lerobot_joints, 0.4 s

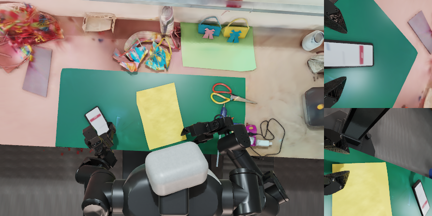R joints 19 -33 20 -130 27 24 86, 155 -73 76, -28 60 -75, 96 24 -17, 37. L joints 53 8 15 -147 54 43 48, 212 336 79, 50 31 -81, 53 -85 0, 92. Camera 218 31 1486, 6 0 -100, 0 -100 0
{"right_j1.pos": 18.8, "right_j2.pos": -33.4, "right_j3.pos": 19.9, "right_j4.pos": -129.6, "right_j5.pos": 27.1, "right_j6.pos": 23.9, "right_j7.pos": 86.4, "right_grip.pos": 40, "left_j1.pos": 53.3, "left_j2.pos": 8.3, "left_j3.pos": 14.6, "left_j4.pos": -147.2, "left_j5.pos": 54.2, "left_j6.pos": 42.9, "left_j7.pos": 47.8, "left_grip.pos": 100}

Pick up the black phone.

{"right_j1.pos": 18.7, "right_j2.pos": -33.5, "right_j3.pos": 20.0, "right_j4.pos": -129.5, "right_j5.pos": 27.1, "right_j6.pos": 23.9, "right_j7.pos": 86.4, "right_grip.pos": 39, "left_j1.pos": 51.5, "left_j2.pos": 8.7, "left_j3.pos": 11.1, "left_j4.pos": -139.3, "left_j5.pos": 48.6, "left_j6.pos": 37.7, "left_j7.pos": 43.2, "left_grip.pos": 100}
